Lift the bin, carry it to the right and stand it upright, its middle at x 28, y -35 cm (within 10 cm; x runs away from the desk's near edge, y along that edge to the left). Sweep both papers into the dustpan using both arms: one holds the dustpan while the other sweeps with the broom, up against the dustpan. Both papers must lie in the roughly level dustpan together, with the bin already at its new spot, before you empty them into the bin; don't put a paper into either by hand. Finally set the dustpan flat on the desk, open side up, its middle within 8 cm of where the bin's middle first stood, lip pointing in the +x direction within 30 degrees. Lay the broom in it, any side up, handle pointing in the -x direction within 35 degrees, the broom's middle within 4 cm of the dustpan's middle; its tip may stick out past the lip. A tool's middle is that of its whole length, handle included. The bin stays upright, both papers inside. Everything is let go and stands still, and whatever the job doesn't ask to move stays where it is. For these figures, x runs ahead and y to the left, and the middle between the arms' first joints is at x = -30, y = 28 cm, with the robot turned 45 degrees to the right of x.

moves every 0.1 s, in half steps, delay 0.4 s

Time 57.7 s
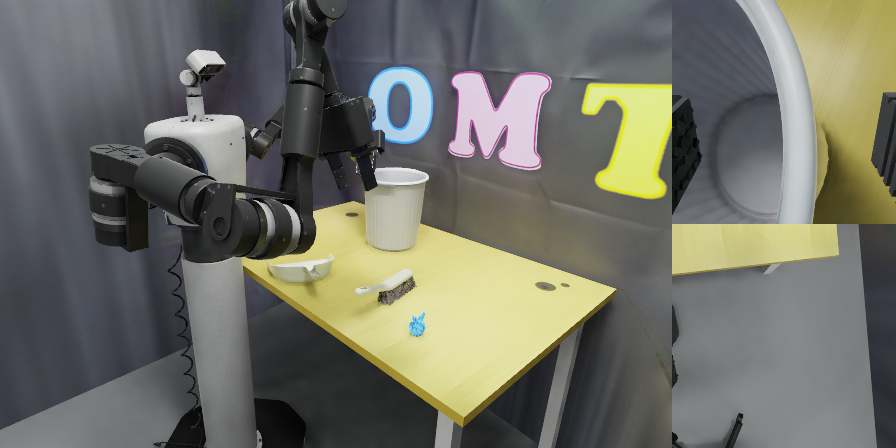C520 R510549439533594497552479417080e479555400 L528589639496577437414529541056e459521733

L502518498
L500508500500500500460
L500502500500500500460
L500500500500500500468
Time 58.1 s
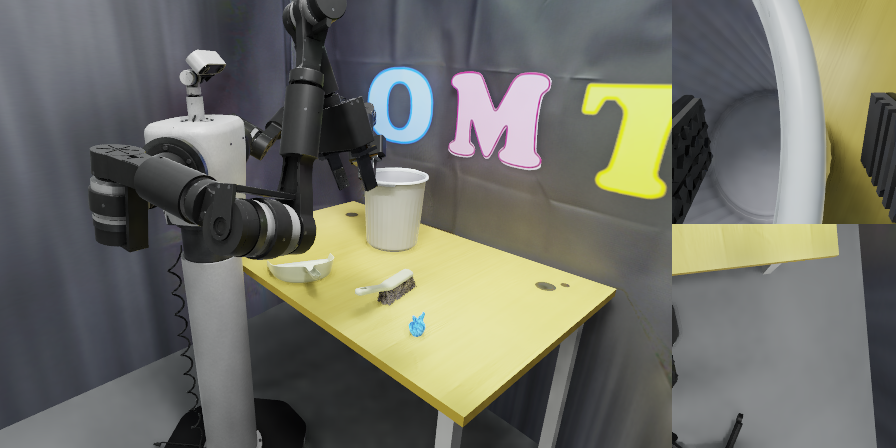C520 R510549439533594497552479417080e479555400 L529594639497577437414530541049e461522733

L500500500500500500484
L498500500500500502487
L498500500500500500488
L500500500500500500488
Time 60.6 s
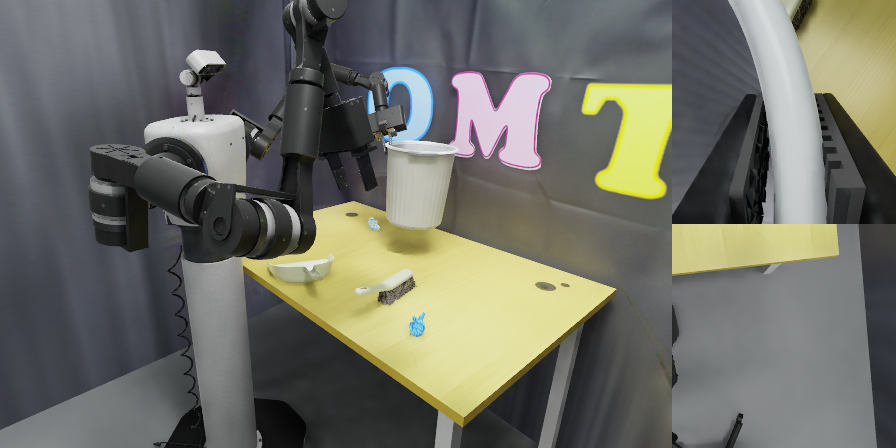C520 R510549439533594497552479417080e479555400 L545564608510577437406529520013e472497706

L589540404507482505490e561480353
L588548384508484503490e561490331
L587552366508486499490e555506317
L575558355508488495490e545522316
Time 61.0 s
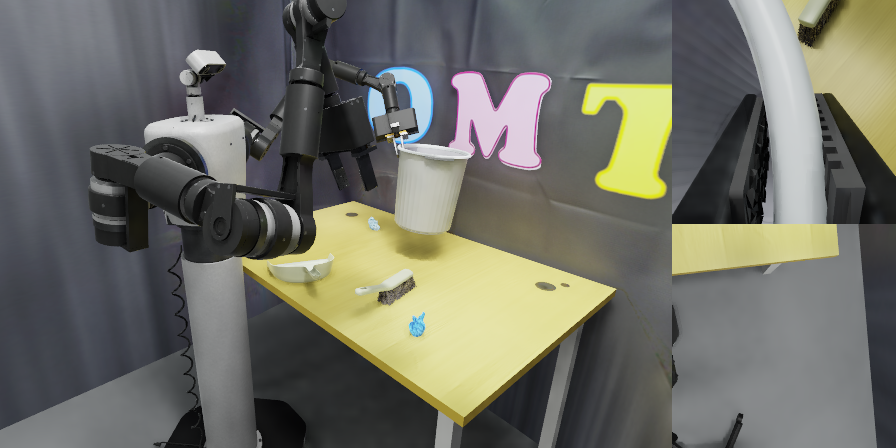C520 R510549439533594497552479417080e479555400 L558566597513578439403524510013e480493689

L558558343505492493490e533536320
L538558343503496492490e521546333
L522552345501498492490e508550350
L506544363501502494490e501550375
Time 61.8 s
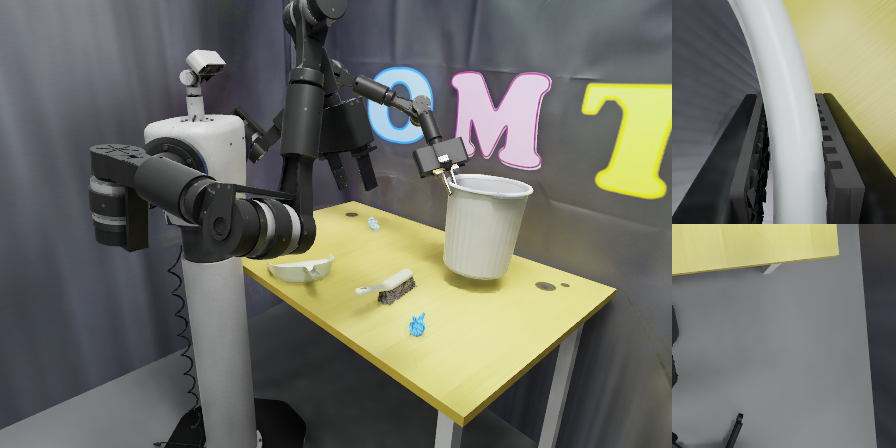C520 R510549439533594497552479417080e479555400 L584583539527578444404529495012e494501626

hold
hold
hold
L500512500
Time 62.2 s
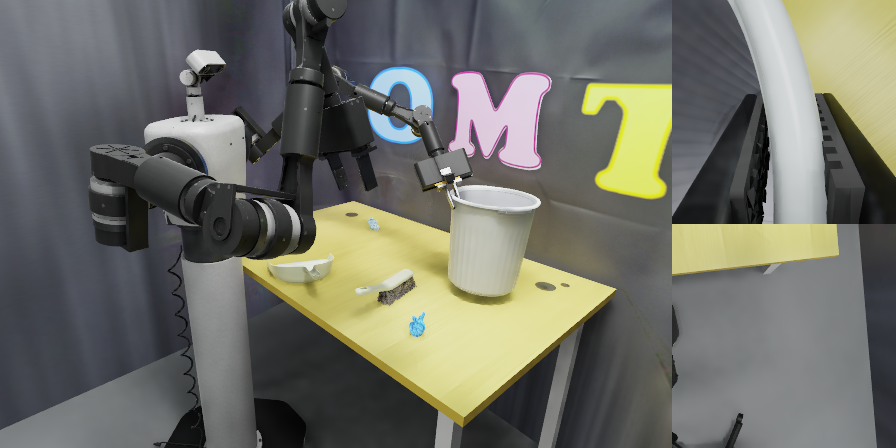C520 R510549439533594497552479417080e479555400 L583587531527578444405531496012e493506616

L500524500
L498526500
L498528500
L500528500
L498524500
L498514500500500500532
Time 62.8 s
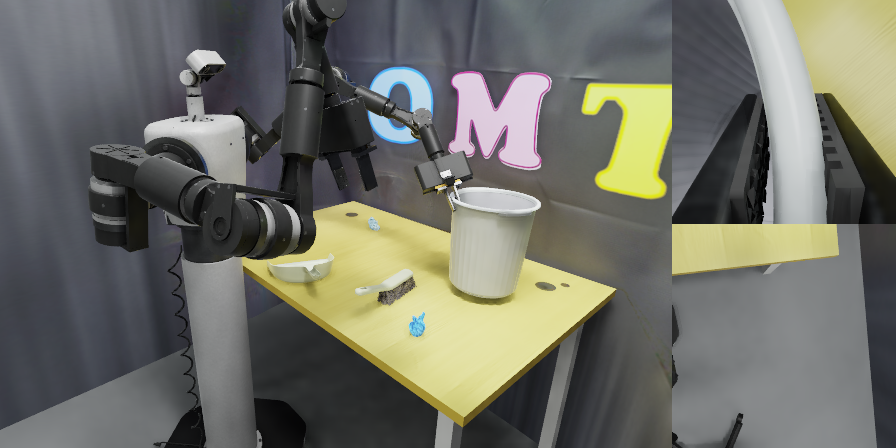C520 R510549439533594497552479417080e479555400 L583591531528578444405531497012e494507617

L500504500500500500532e507506511
L500500500500500502520e507504509
hold
hold
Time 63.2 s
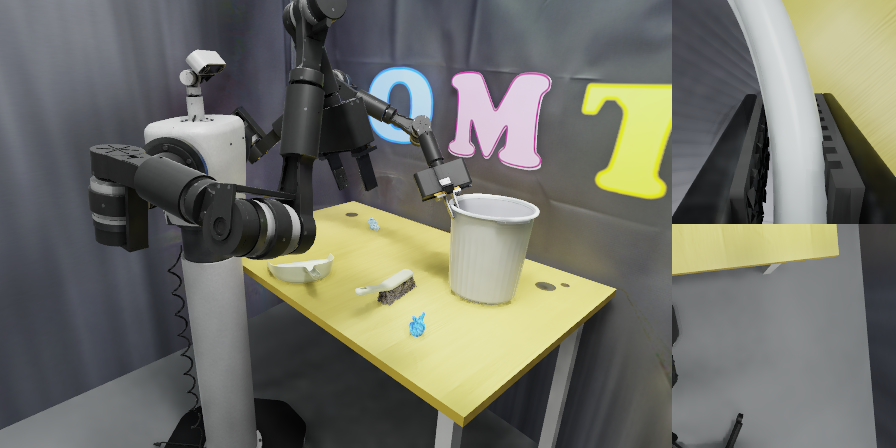C520 R510549439533594497552479417080e479555400 L584594531528578444405532497023e495508617

hold
hold
L496482498
L492462499
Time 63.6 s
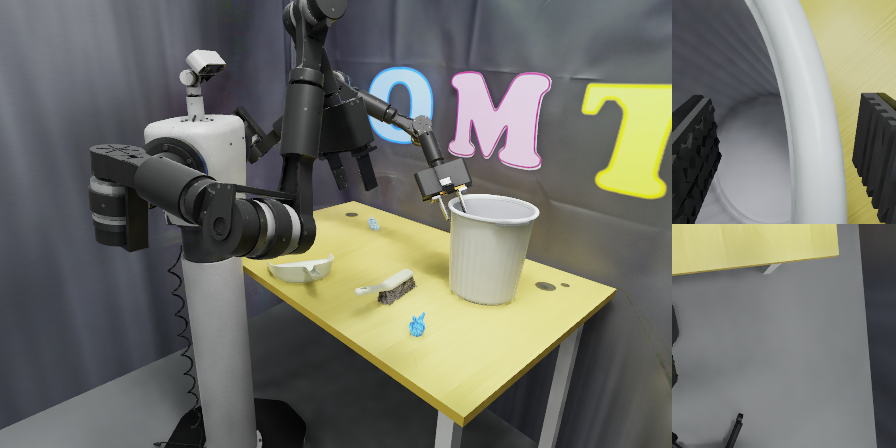C520 R510549439533594497552479417080e479555400 L583594530528578444405531497043e496509618

L486438497
L480422498
L460422498500510498500
L442426500500518498500e476448539
L440434502500518498500e478454542
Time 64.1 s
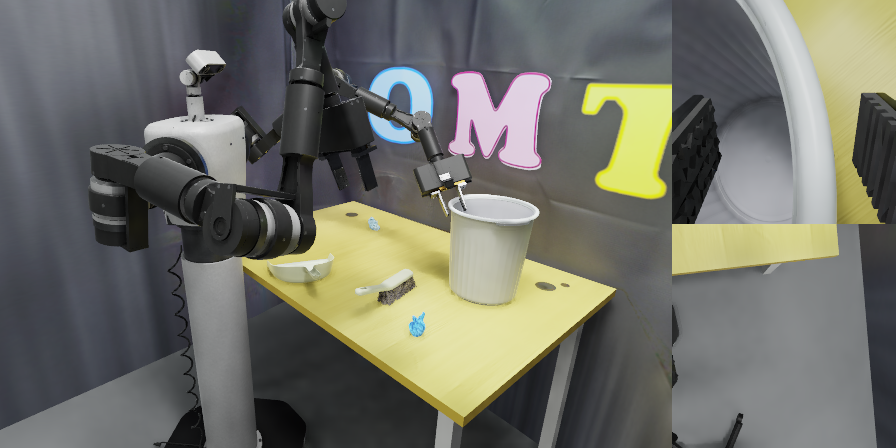C520 R510549439533594497552479417080e479555400 L582587530527578443405530496043e493505619

L446442504498516500500
L458458502498512500500
L470468501500508498500
L482482502
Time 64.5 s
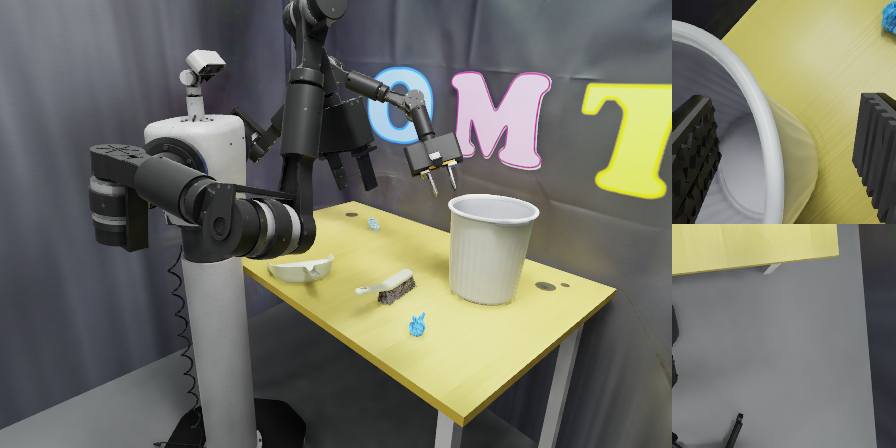C520 R510549439533594497552479417080e479555400 L571573530522578441405531506043e488496623

L496492500
hold
hold
L487524507505500506500e504504502
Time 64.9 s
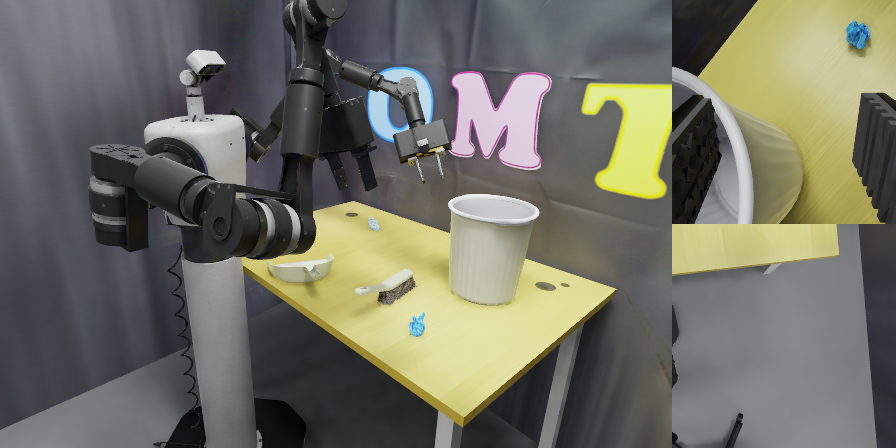C520 R510549439533594497552479417080e479555400 L564566530518578440406532512043e485491627

L448584524514502517500e508508503
L396648547527504527500e513512505
L347688572538506534500e515516508
L312690590542510538500e517518508
L297670602542514536500e519520508
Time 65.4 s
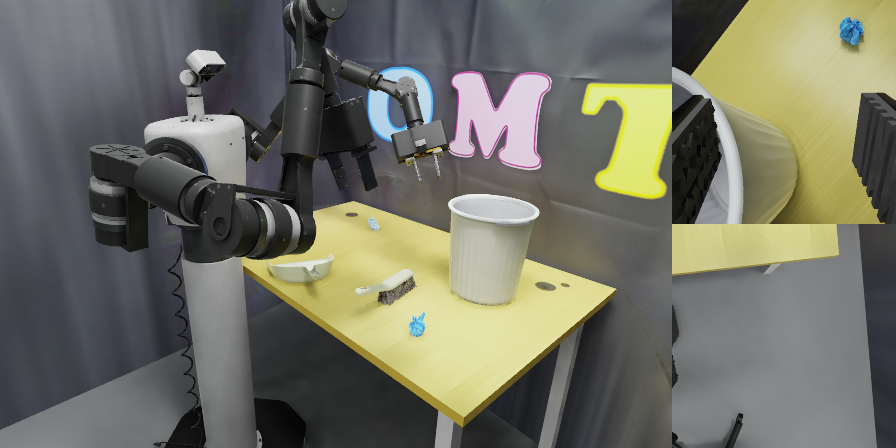C520 R510549439533594497552479417080e479555400 L559574533514581444405526514043e485491627

L306636605537516530500e517518508
L344590587529514523500e513514507
L401550557518510514500e508510503
L462516520505504508500e504504502
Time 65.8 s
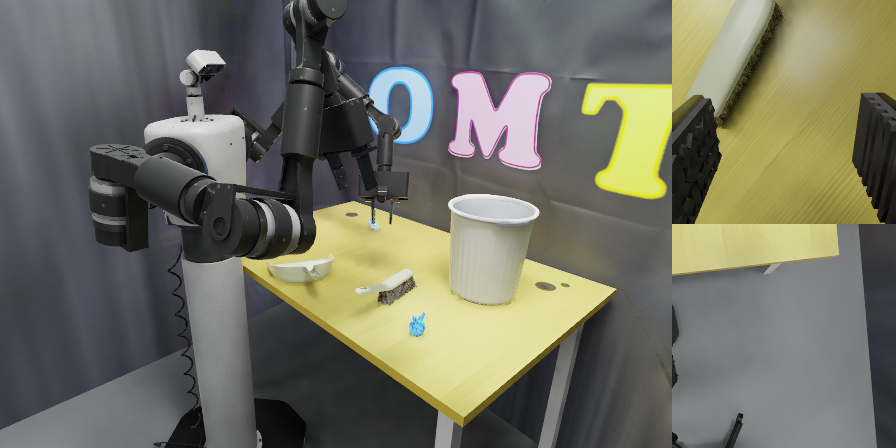C520 R510549439533594497552479417080e479555400 L522613552488595472403495524043e488494629

L494502503
hold
hold
hold
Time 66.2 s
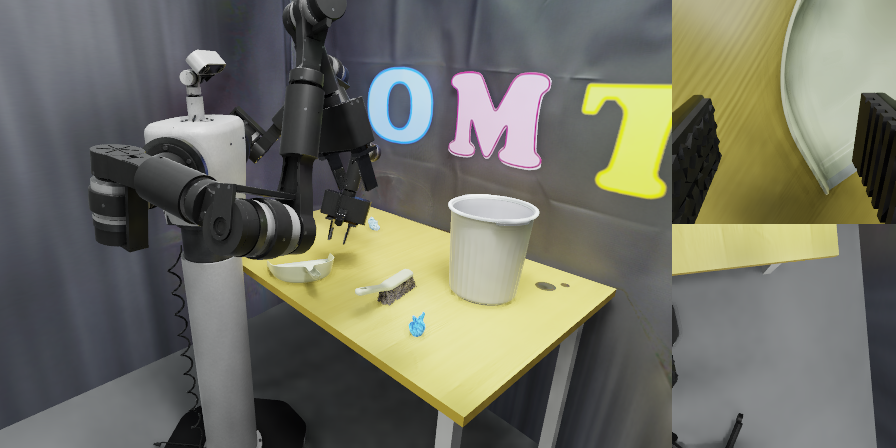C520 R510549439533594497552479417080e479555400 L499626564475596487407480529043e490496630

R502500500e500500500
R508504503498506498500e500500500
R515510506498514496500e500500502
R523516510498518496500e502502504
R529522511495522494500e503502506
R535528512493528491500e503502508
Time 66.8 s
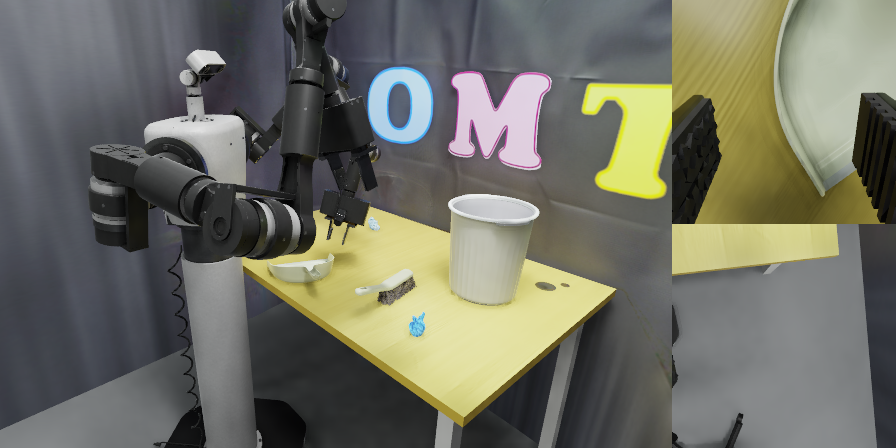C520 R510549439533594496550479416080e479555401 L499626564475596486407480529043e490496630

R542532514491532489500e503502508
R546536513488534485500e503502510
R549538511488536479500e503502508
R553540509487534475500e503504508
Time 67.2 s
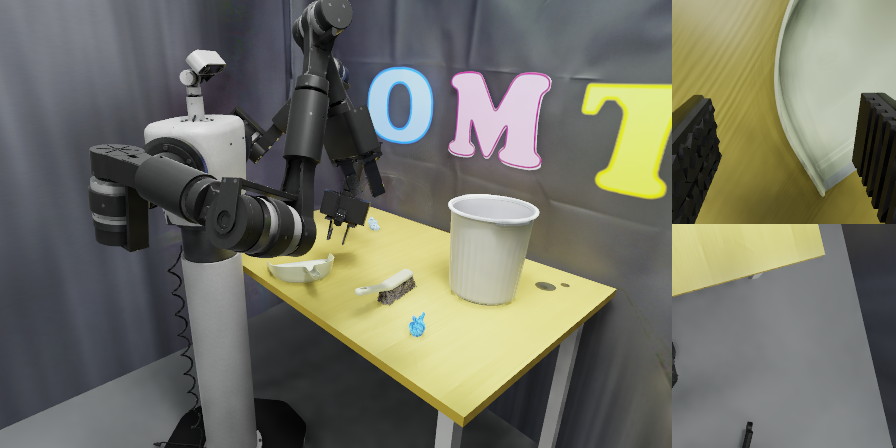C520 R517554441537592487533474409080e480555401 L499626564475596486407480529043e490496630

R555540506487534471500e503504508
R555538504486534465500e503500510
R557536504484530459500e503500508
R557532506483524455500e503500508
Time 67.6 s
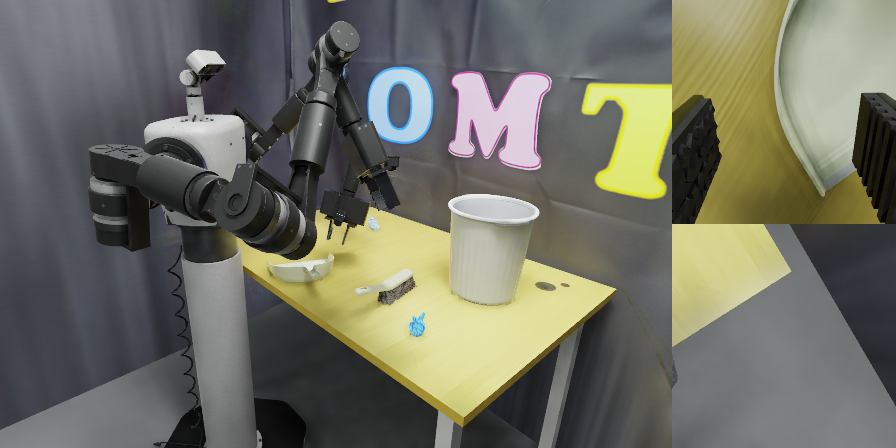C520 R528561443544584468502464407080e480556403 L499626564475596486407480529043e490496630

R555526508485518451500e503498508
R553520510486512447500e501496506
R550514515486504445500e501496506
R543512526486496445500e503494506
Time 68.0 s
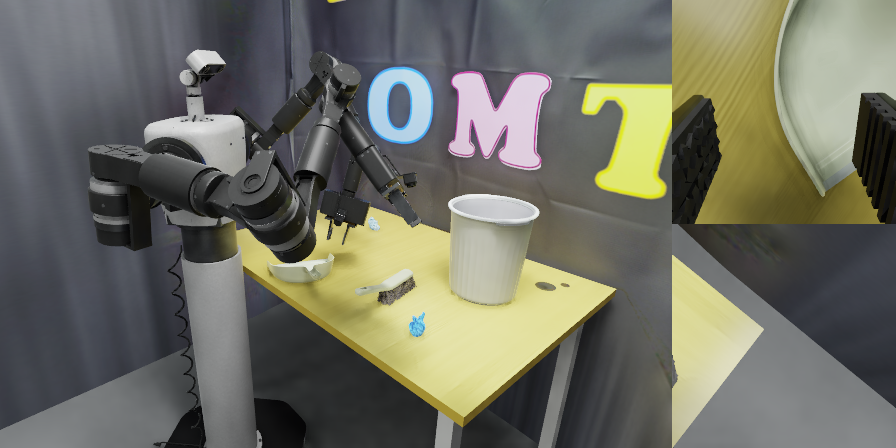C520 R541569444558563448467460415080e481556405 L499626564475596486407480529043e490496630

R540508536488486445500e503492506
R533508547490476447500e500492504
R522510556493470448500e502490504
R513514565493462454500e503488506
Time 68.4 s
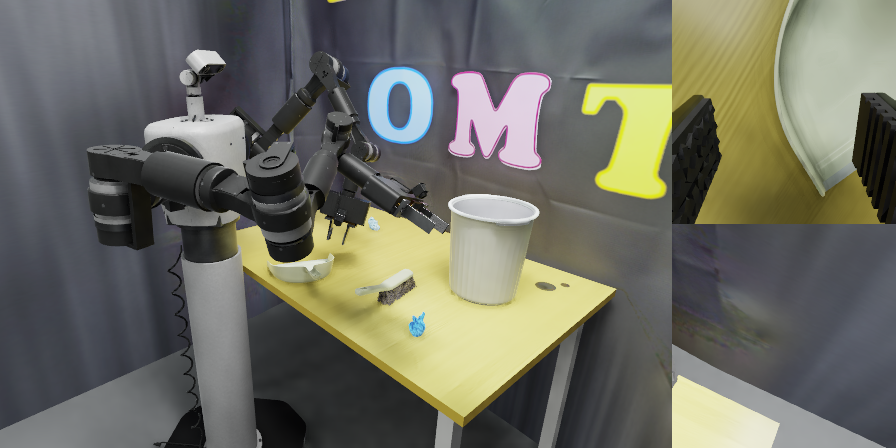C520 R552571447575529441447473420080e481555406 L499626564475596486407480529043e490496630

R502516574494456460500e502486504
R490526579497450468500e502484504
R479538585496446476500e502482504
R469546584496444482500e503482506
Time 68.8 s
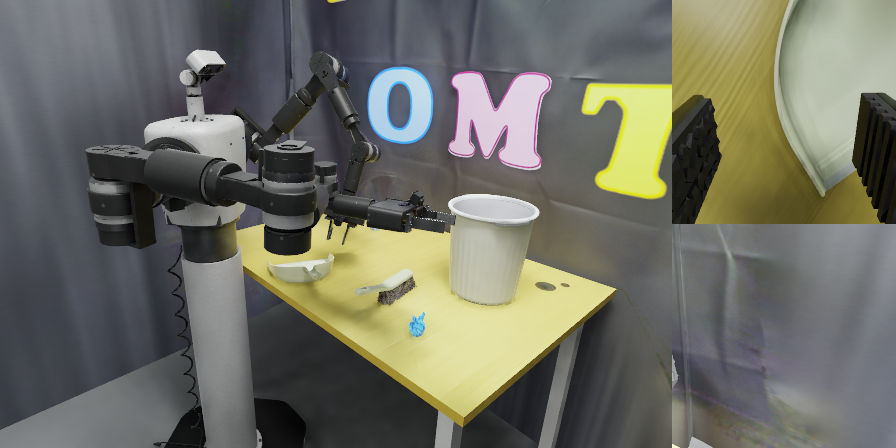C520 R558572459591493459459490409080e481553407 L499626564475596486407480529043e490496630

R456552581497442488500e503482506
R447564574494444497500e503480506
R441568567494446503500e503480506
R434572557493448509500e503480506
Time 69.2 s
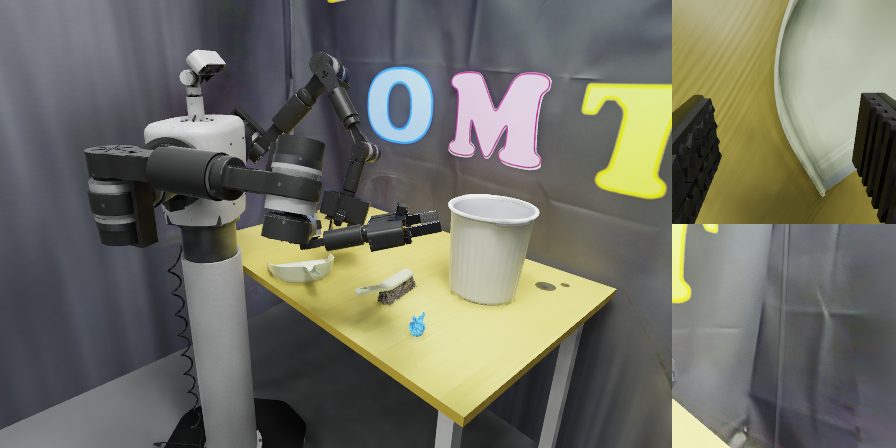C520 R554579477596473498497495400080e482550408 L499626564475596486407480529043e490496630

R430574545493452513500e503480506
R431572533494456515500e503482506
R432572523490462517500e503484506
R435564515492468517500e503486506
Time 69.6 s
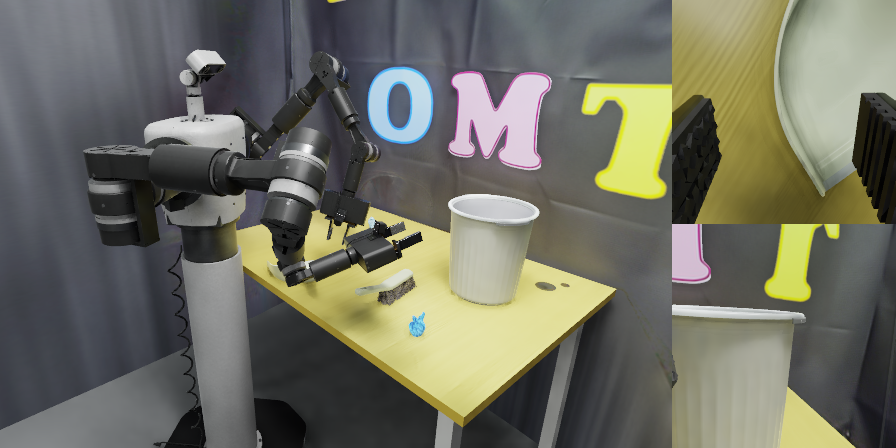C520 R542592493589474538538493408080e482546409 L499626564475596486407480529043e490496630

R441556510492472515500e503488506
R448550503492476515500e503488506
R460538500495482513500e502492504
R472528499495488509500e502496504
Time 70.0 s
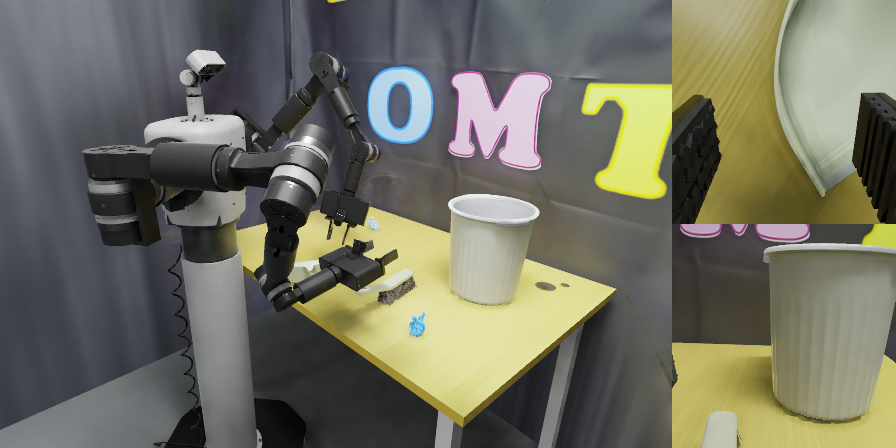C520 R527607499575486564565497424080e483543410 L499626564475596486407480529043e490496630

R484516500496494504500e500496502
R494504499e500500502
hold
hold
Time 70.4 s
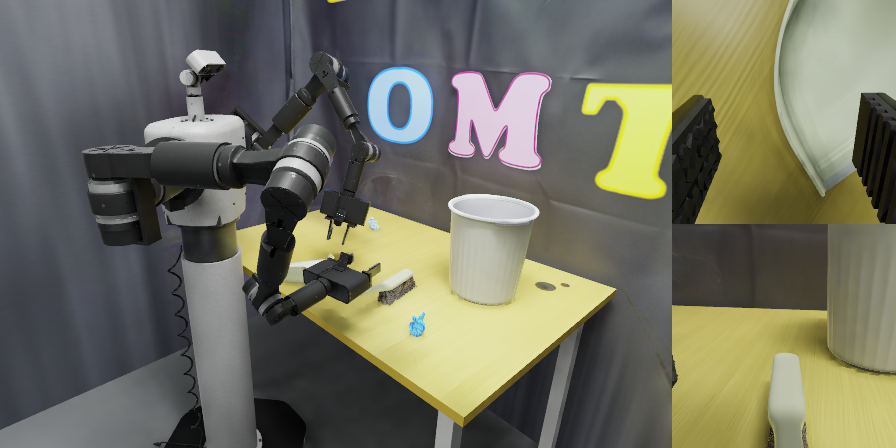C520 R518615500566496575575500434080e483541411 L499626564475596486407480529043e490496630

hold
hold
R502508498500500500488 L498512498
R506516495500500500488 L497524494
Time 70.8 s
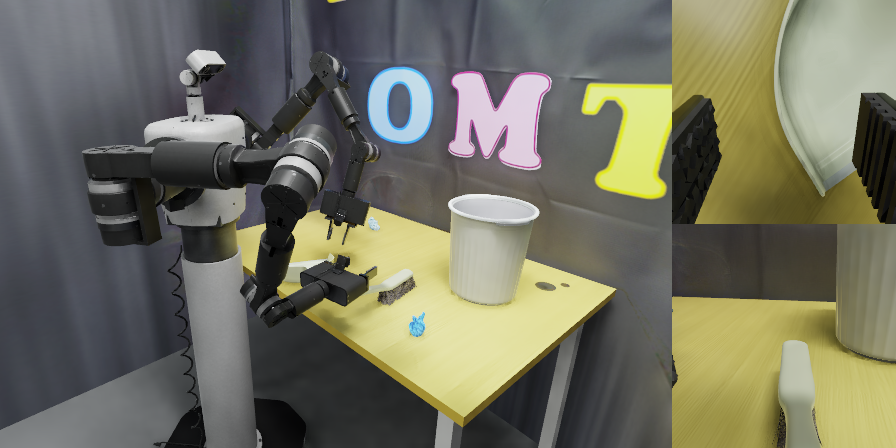C520 R517616500565497576576500435080e483541411 L499626564475596486407480529043e491496630

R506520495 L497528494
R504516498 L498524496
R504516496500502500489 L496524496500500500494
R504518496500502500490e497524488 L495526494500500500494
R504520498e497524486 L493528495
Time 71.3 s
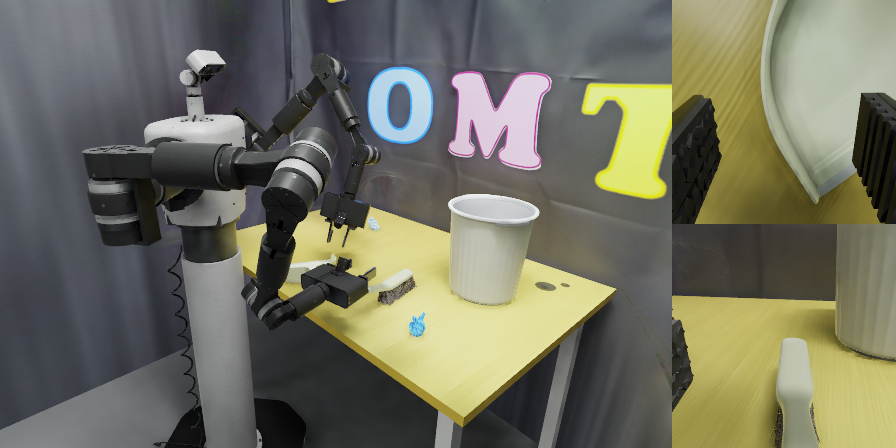C520 R518618499565497576576500435069e483542411 L499630564475596486406480529043e492498629

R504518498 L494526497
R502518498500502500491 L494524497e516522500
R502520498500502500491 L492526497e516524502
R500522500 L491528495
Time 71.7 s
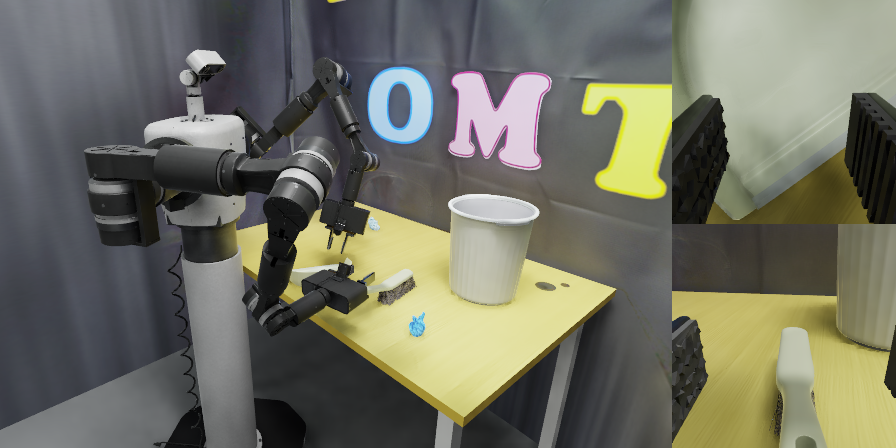C520 R518622499565497576576500435060e484546411 L499635562475596486406480529038e494502627

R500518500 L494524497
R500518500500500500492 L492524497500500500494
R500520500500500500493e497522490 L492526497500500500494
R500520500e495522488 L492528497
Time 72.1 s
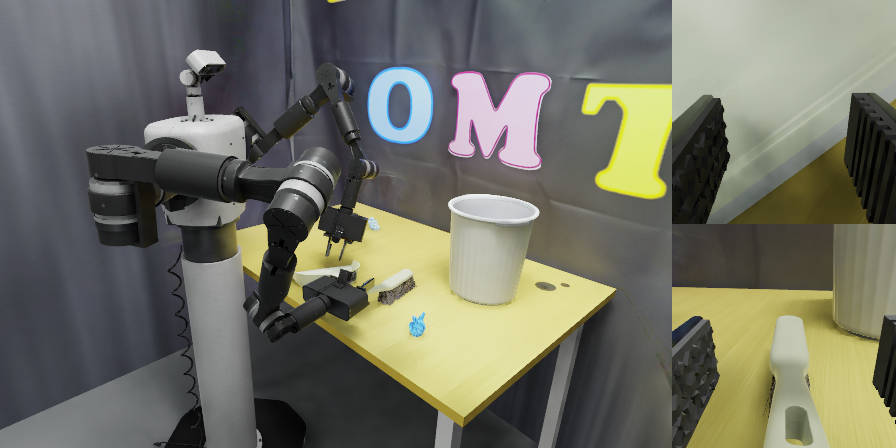C520 R518626499566497575575500434051e484550410 L498640562475596486406480529038e496506626

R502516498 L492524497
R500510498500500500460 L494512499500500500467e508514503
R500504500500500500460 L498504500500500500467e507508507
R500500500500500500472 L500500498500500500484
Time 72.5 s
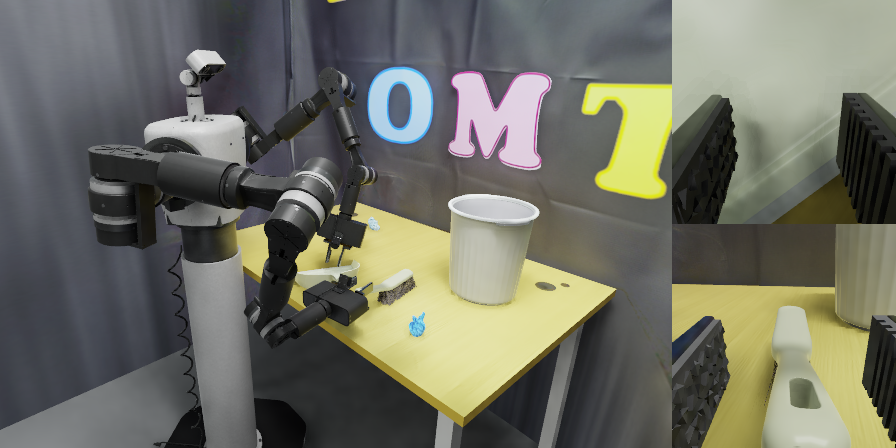C520 R518630499566497575575500434045e484554410 L497645561475596485406480529033e498509625

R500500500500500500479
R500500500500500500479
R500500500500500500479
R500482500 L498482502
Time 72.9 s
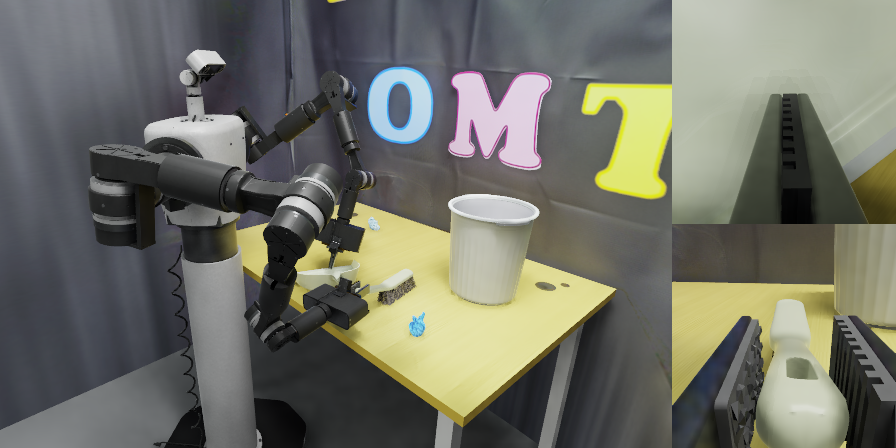C520 R518631499566496575575500434022e484555409 L496647561475596486406480529000e499510624

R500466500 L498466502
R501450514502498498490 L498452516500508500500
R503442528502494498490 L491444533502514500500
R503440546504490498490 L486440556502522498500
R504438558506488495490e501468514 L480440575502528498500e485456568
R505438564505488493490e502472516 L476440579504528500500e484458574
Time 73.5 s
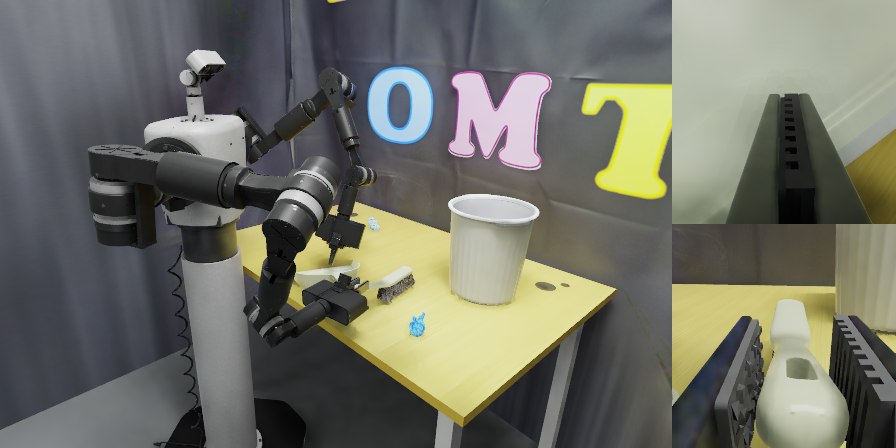C520 R518626500566496575576501434022e483551409 L495642562474596487407479531000e497506627

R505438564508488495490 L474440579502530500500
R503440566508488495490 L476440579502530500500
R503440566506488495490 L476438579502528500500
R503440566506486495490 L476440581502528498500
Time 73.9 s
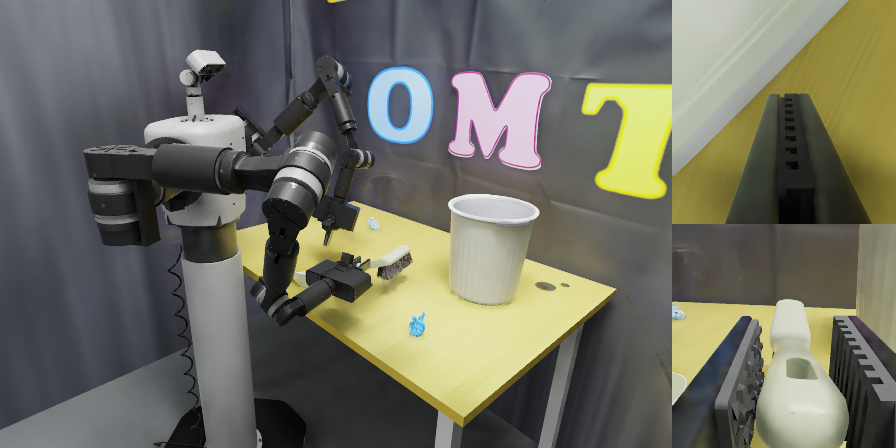C520 R519613510560493580580500440022e484543412 L490630577473596496415478548000e493497638

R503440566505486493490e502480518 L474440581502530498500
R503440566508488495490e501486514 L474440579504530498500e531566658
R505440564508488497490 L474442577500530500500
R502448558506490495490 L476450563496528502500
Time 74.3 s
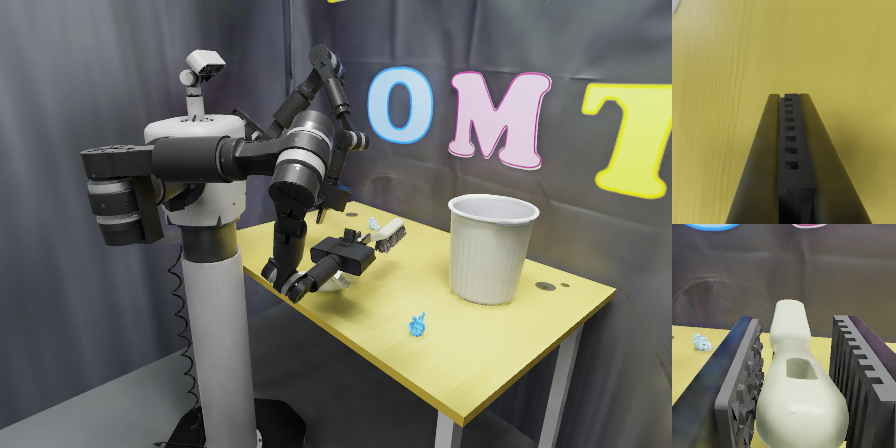C520 R520601524552487585585501448022e485537417 L484617595473596504429477566000e489493656

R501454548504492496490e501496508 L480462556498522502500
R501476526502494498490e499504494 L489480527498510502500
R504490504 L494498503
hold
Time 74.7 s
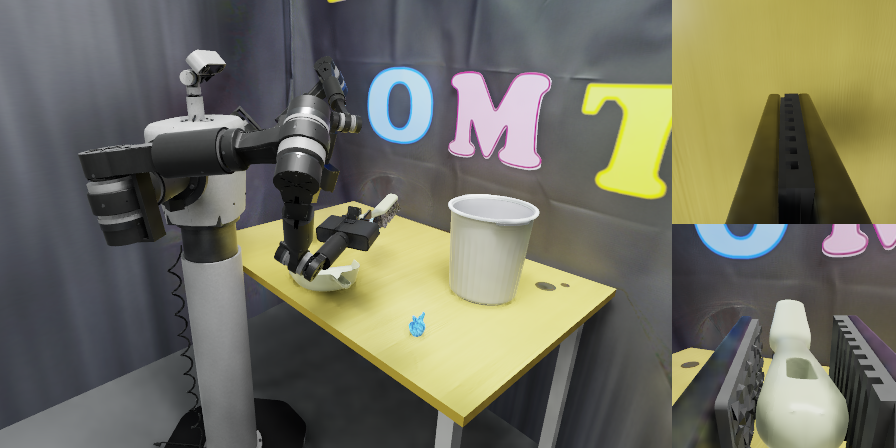C520 R521589537544482588590501456022e485534421 L479605613476596513445475580000e493504680

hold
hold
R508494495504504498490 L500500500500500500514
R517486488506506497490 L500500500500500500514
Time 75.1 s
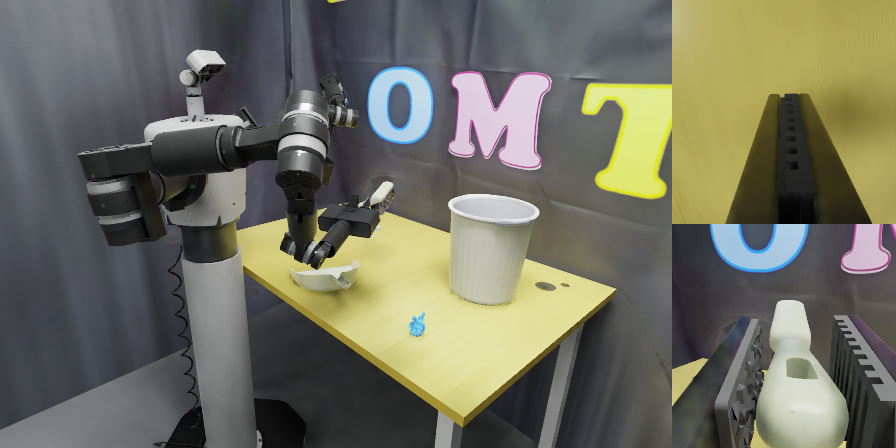C520 R520585542540480589591500459022e486533423 L477602616475596514450475583000e495515690

R519486486506508497490 L500500500500500500506
R515488488506506495490e497526474 Le511526505
R515488490506506497490e497530470 L500500500500500500514e513532505
R522486484508508497490 L498500496498500500514
R518486484508508495490
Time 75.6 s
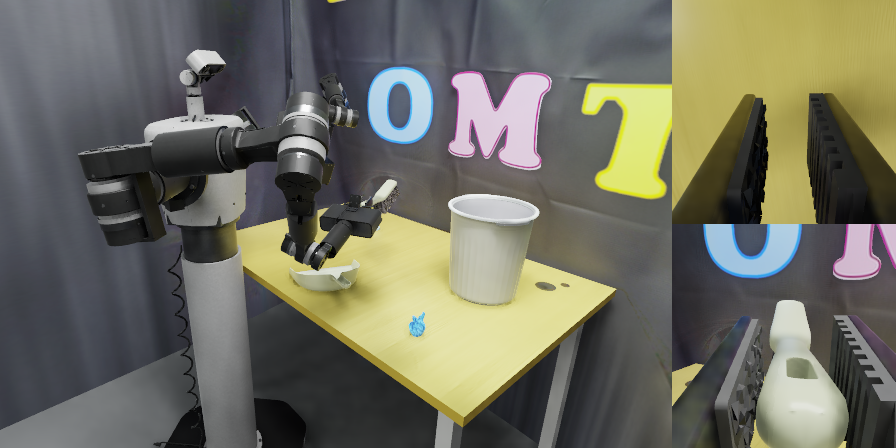C520 R523583540543477587589499455022e485535421 L477602616475596514450475583013e496515690

R520486484506508497490
R519486486506506497490 Le514536503
R519484486506508495490e496524482 Le517540504
R511492493504506498490e496524482
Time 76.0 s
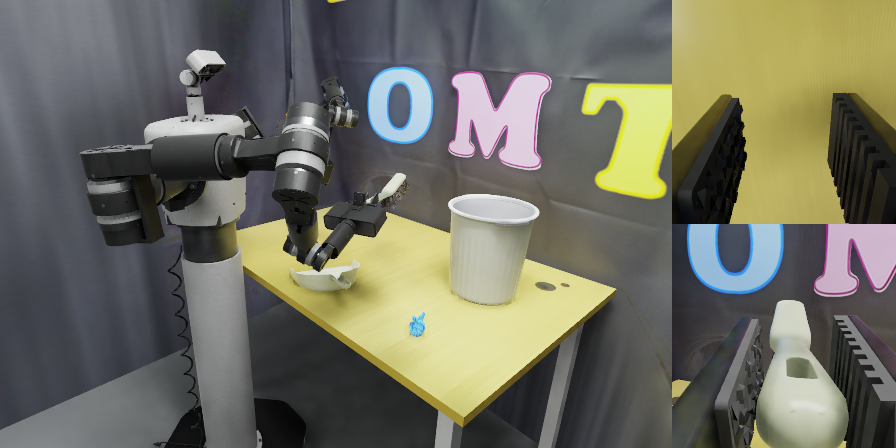C520 R526580537547471583587499451022e485539417 L476602616475596514450475583027e497519690

R513492491506504499490 L500500502500500500514
R515490488506506497490 L502500502502500500514
R515488488504506496490 Le512534501
R511490491504504498490 Le512538503
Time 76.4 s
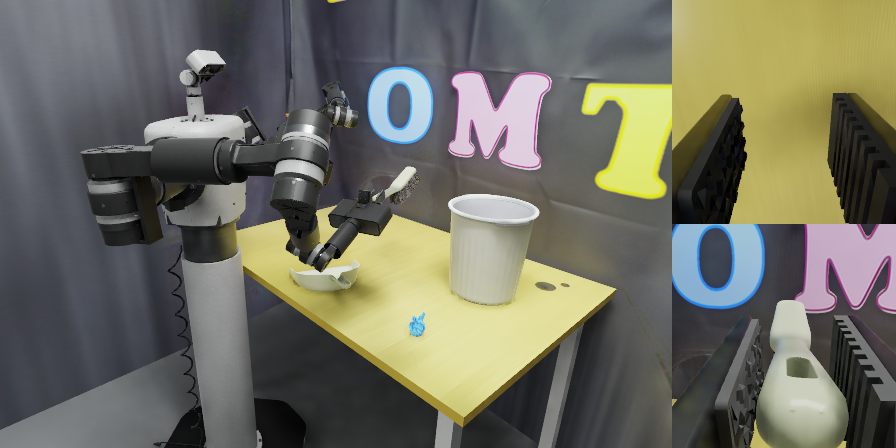C520 R530578534550467580584499446022e484542415 L476602616475596514450475583027e498522691

R511492491504504498490
R511492493504504498490
R509492493504504498490e497518488
R508494495e497518488 Le510536503
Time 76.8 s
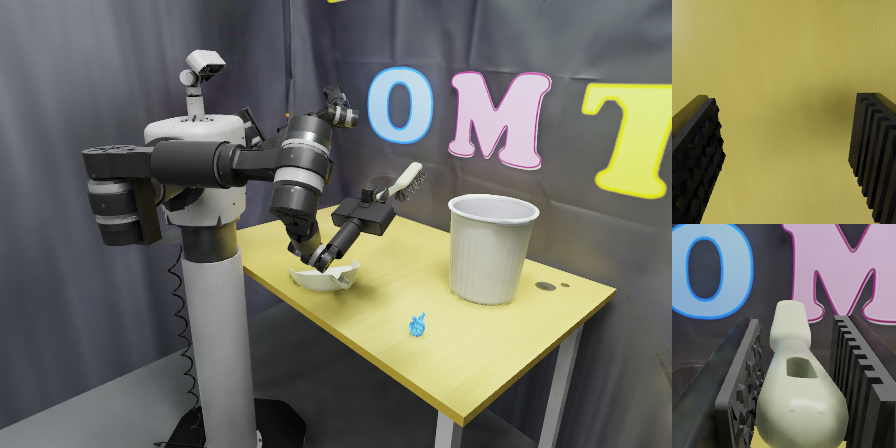C520 R533575533552463577583499444022e484544414 L476602616475596515450474583041e499524691

R509496493502504500490 Le512540503
R507494493
R504496498502502500490
R506496497 L500498502500500500515
